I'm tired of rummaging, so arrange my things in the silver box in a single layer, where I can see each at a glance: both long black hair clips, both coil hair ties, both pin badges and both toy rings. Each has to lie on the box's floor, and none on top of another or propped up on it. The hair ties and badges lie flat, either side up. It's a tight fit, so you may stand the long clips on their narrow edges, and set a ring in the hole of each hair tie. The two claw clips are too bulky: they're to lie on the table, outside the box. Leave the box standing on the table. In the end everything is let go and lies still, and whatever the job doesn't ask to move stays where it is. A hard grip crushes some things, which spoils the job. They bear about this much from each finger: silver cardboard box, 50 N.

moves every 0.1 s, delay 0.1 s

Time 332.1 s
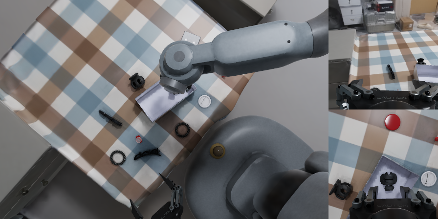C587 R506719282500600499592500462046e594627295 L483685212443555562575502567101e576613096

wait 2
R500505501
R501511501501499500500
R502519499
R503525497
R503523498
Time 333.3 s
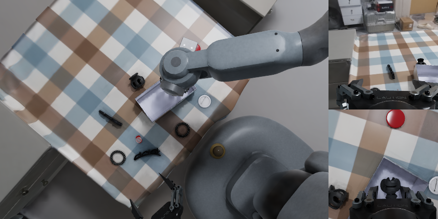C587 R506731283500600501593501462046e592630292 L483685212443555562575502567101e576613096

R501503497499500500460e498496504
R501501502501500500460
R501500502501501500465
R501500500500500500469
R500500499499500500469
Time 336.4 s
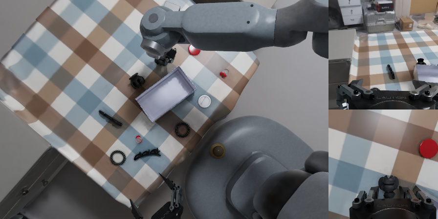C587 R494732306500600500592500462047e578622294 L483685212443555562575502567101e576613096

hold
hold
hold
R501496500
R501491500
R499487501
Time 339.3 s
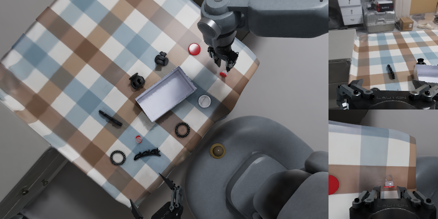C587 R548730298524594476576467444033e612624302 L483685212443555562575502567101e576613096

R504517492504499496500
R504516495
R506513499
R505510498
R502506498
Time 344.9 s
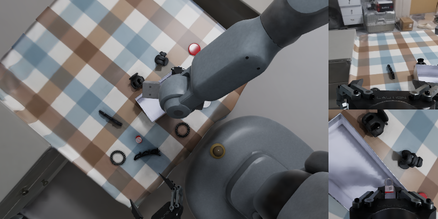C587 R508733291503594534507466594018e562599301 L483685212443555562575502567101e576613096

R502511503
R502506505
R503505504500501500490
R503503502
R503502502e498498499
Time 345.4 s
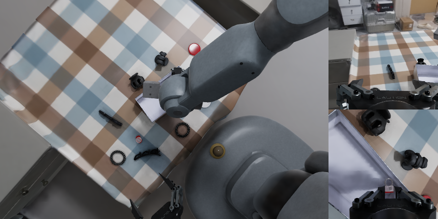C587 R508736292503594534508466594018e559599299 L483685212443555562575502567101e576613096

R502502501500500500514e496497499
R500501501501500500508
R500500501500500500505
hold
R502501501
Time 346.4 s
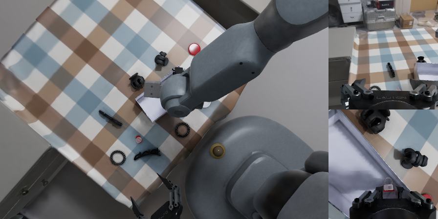C587 R509735292503594534507466594025e559598300 L482687212445558560574502567072e572617099

R498487496 L488526509491498489460
R498484494 L481534513487498486460
R499480493 L480543515485497482473e396530511
R500470492 L475545516483496482488e338505503
R501462492498501501500e502472514 L475558509476498479500e321489521
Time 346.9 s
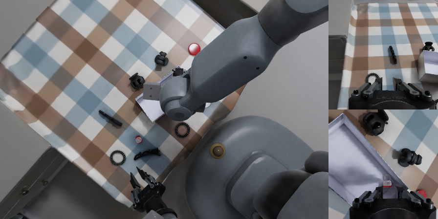C587 R509726289504594534508466594025e562591304 L475702221460579546571495570021e545629110

R508465513493502502529 L471565505472497477500e329479550
R517471535490502502529 L464569497469496476500e347470571
R526484553490504501520 L460562490470495480500e378467576
R525494551489503502506 L457552486473494485500e407465575
R524514546489504501500e525486514 L465534488482496492500e446474554
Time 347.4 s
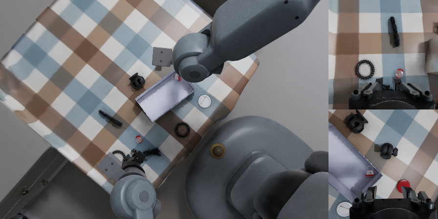C587 R517714304501599516512484598053e573579316 L466726228491599514566495575021e492624129

R520529543490505501500e509497504 L481522492490498496500
R512534530493503501500 L498512496496499497500
R509535519494503500500 L498503500e488489508
R505528506495502500500 Le486485506
R502520505497502500500e484506492 L497500497
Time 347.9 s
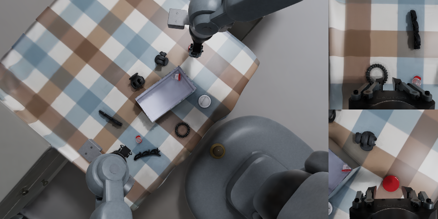C587 R523729315500600501517499599054e578581318 L462732226495600506564499577021e479617142

R500510503e486499494 L499501497
R501502505
R499499504
R500500502
hold
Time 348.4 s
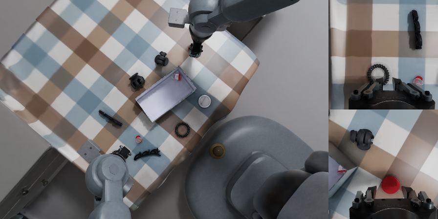C587 R523732316500600500518500598054e574582316 L462732226495600505565499576021e478615142

hold
hold
hold
L500500501500498500500
L500501501499495500500
L499502502499492500500
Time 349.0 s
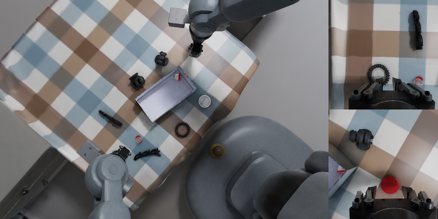C587 R523732316500600500518500598054e574582316 L461732225494600504562500579021e477615143

L500502504500489500500e494495510
L500502502500490500500e491492509
L497501500499494500500
L499504499499497500500
L500506501
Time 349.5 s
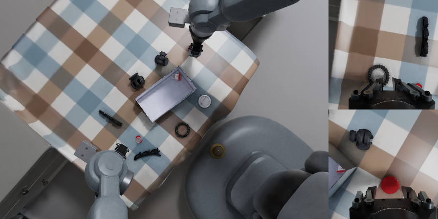C587 R523732316500600500518500598054e574582316 L460733226494600503550500586021e476614146

L501511502
L501516500e497499511
L502515499e496497511
L499510499
L500505501
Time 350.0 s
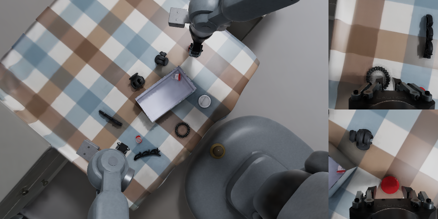C587 R523732316500600500518500598054e574582316 L460739227494600503550500586021e475614149

L501503501
L501502501500500500480
L502501501500500500480e495494505
L502501500500500500489e495494505
L502501499500501500492
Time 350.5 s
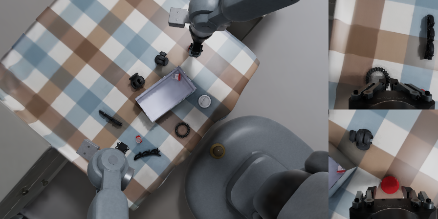C587 R523732316500600500518500598054e574582316 L460739227494600503550500586010e474613151

L502501500500500500492
L502501500500500499492
hold
L502494502
L504488504
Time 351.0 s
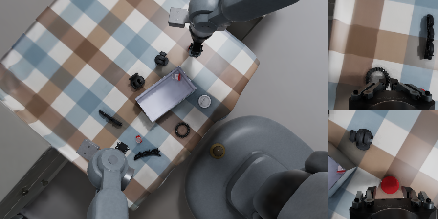C587 R523732316500600500518500598054e574582316 L461739227495600503550500586010e474612152

L508479517500502501492
L512474529500503501492
L523472547502505500492
L528472554502506500492
L531472556501506500492
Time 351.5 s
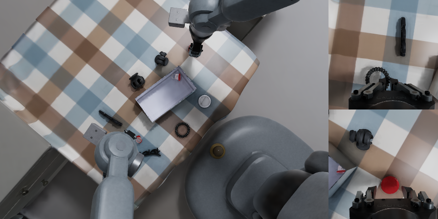C587 R523732316500600500518500598054e574582316 L470728241494600503556501583010e473612159

L529472557501505500492
L528474556501505500492
L526475554501505500492
L522486546500505500492
L518495540500504501492e509495541
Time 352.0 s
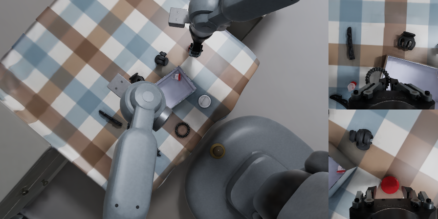C587 R523732316500600500518500598054e574582316 L486717269496600505564499577010e476613179

L509507522e506495528
L501512510
L495510500
L497503500
L498499501
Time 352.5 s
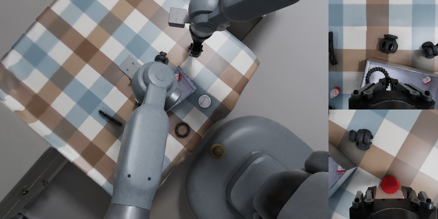C587 R523732316500600500518500598054e574582316 L488720274495600504565500576010e479613188

L498499501
L498499501
L498499501
L498499501
L498499501
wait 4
L500505500500502500492
L499509500
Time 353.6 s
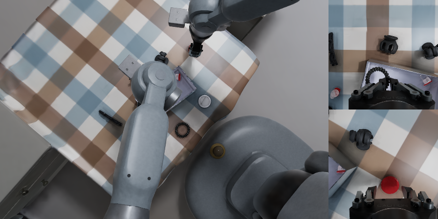C587 R523732316500600500518500598054e574582316 L488720275495600505566500576010e479613189

L500516499
L502522498
L502527497
L502530495e507504508
L499525497e506501509
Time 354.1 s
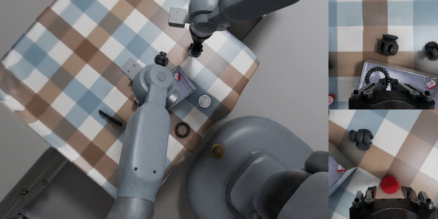C587 R523732316500600500518500598054e574582316 L488731275495600505566500575009e482615191

L498520498
L499514499
L501512497
L500507498
L498505498
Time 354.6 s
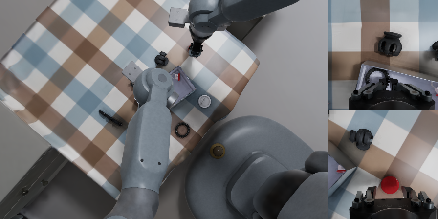C587 R523732316500600500518500598054e574582316 L487737275494600504566500575009e484616194

L500503499
L501502499e498496502
L501502499500501500514e497495503
L501502499500500500512
L501501498500500500509
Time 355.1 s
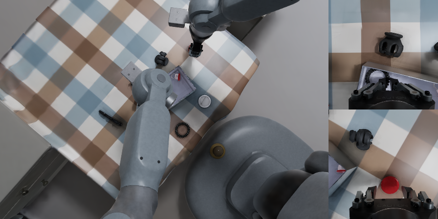C587 R523732316500600500518500598054e575582316 L486738275494600505566500575018e484615195

hold
hold
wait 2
R500500500500502500500 L501494499
R501500501500505500500 L501487499
R501501501500509500500 L501473501
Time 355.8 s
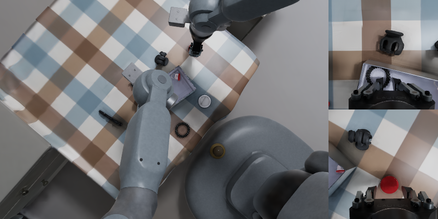C587 R523732317500600500521500598054e574582316 L487736274495600504567501575020e482614192

R501502500500511500500e494497498 L502462502
R501502499500509500500e491495497 L502456490501493499500
R501501503501506500500 L502454476502485498500
R500502502500503500500 L498471457502478497509
R501505500 L498487447503474497509
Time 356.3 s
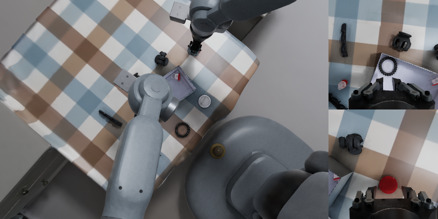C587 R523732317500600500535500594054e573582315 L485717264495600505549498587022e474610177

R501511498e488503493 L499500438501473497507
R501515497e486506491 L499502438501473496500
R502513500 L497507444502473497500e507506439
R502510501 L495513445501473497500e512507442
R501507499 L498522462501477497500
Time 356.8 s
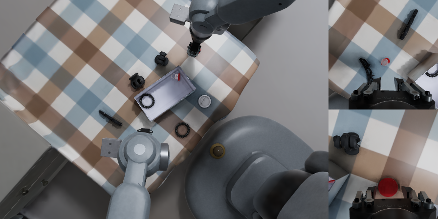C587 R523738317500600500535500594054e570584313 L483722232498600504499496600029e473611150

R500504499 L496528478501480499500
R500502499500500500460 L499525491501486499500
R501502498500500500460e492497496 L498519496500491499500
R501502498500500500460e492497497 L497508503500495500500
R501502498500500500460 L499503502e505506499
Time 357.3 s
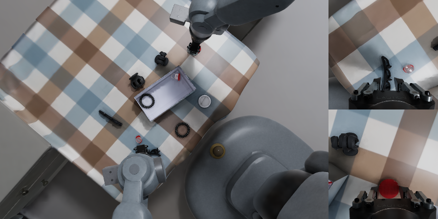C587 R523738318500600500535500594042e569585312 L482732226499600505477495597029e478615142

R501502498500500500460 Le504505497
R501502498500500500460
R501501498
R501501497
R501502497
R501502498
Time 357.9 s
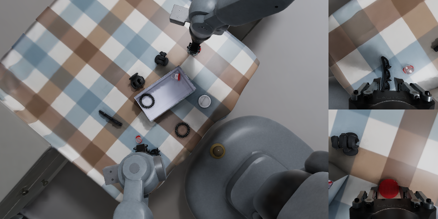C587 R523738318499600500535500594042e568583312 L482732226499600504476495597029e479617142

R501502498
R501501498
R501501498
R501502498
R501501498
R501495498
R501488498
R500473498
R498462499
R489459482500506500490
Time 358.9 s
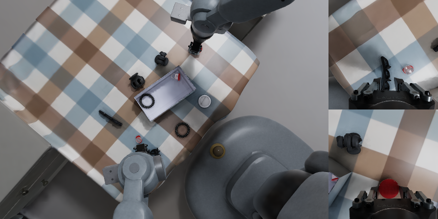C587 R523730317500600501535500594042e568578314 L482732226499600505476495597029e479617142

R480460465500512500490
R470473448498513501490
R466485444499513501490
R466492441499513500490
R467494439499513500490e495531492
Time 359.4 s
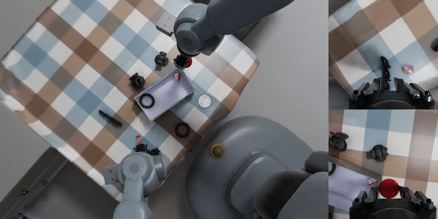C587 R510718295500600501558499582042e565573312 L482732226499600505476495597029e479617142

R467494442499514500490e501540493
R469496439497515501490
R471498450498512501490
R476501460499510500490e494535484
R485506477500507500490e505538489
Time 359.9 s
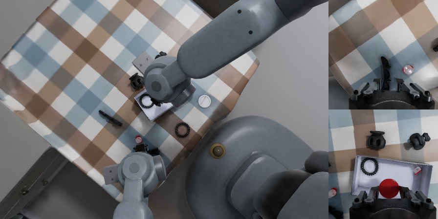C587 R496716271500600502575499567042e560586306 L482732226499600505476495597029e479617142

R491510481498506500490
R496506493499503500490
R497501498e503507499
R498499500e504505501
R500499499
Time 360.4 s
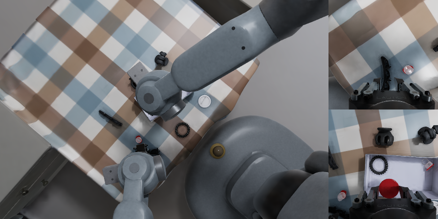C587 R494719266500600500578500563042e561595303 L482732226499600505476495597029e479617142

hold
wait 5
R500503502
R501506505500501500490
R501516505e511523495
R501524502e513533490
